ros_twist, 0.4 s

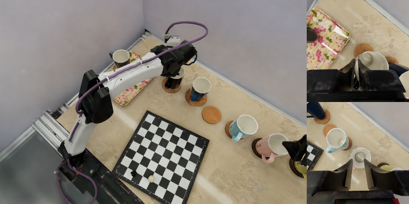R 519 -298 189, 59 54 -61, 67 -74 -1, 33. L 530 233 129, 52 42 -75, 61 -80 -3, 9. Camera 142 -1 762, 32 27 -91, 62 -78 -1

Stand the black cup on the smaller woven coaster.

right_twist: {linear: {x: 0.000, y: 0.000, z: 0.000}, angular: {x: 0.00, y: 0.00, z: 0.00}}
right_gripper: {position: 0.034}
left_twist: {linear: {x: 0.000, y: 0.002, z: 0.001}, angular: {x: 0.00, y: 0.00, z: 0.00}}
left_gripper: {position: 0.000}
